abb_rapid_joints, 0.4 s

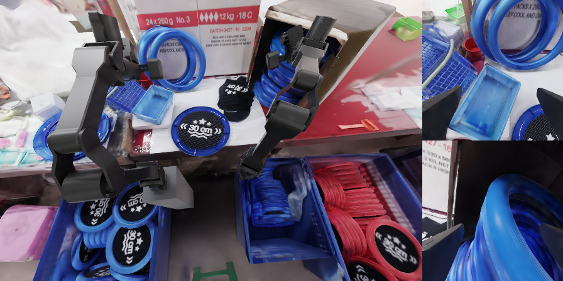R joints -35 90 75 -10 -25 -34, 432 -405 280, 91 -13 -38, 2 -93 36, 86. L joints 0 69 73 -45 -1 -1, 347 191 279, 75 1 -66, 1 -100 0, 86. Camera -151 -10 624, 47 -7 -88, -12 -99 1
T_ROB_R: MoveAbsJ [-34.9,90.0,75.5,-10.3,-24.6,-33.8], vmax, fine, tool0;
T_ROB_R: g_MoveTo 86.0;
T_ROB_L: MoveAbsJ [-0.3,69.0,72.7,-44.7,-1.0,-0.9], vmax, fine, tool0;
T_ROB_L: g_MoveTo 86.0;

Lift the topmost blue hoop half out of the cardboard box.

T_ROB_R: MoveAbsJ [-34.2,91.7,77.2,-10.6,-24.4,-34.2], vmax, fine, tool0;
T_ROB_R: g_MoveTo 79.1;
